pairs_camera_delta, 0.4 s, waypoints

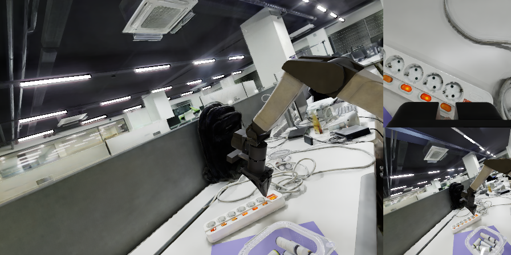R 264 239 697, 7 89 44, 77 -33 54, 0. Camera 429, -38 -93 -5

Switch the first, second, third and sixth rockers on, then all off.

position x=+0 y=+14 z=+14 rotation rx=+0.0 ry=-0.1 rz=+0.0
